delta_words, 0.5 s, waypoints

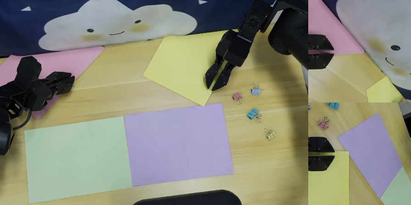R 175 989 278, -26 84 -48, -88 0 48, 9. L -255 988 293, 41 77 49, 77 0 -64, 9. Camera 1018, 0 98 22, 100 0 0

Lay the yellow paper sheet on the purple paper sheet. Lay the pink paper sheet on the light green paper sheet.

R left 133 up 107 near 55 tipnear 1 cw 21 tipright 2 close 9 L left 17 up 106 near 59 cw 17 close 9
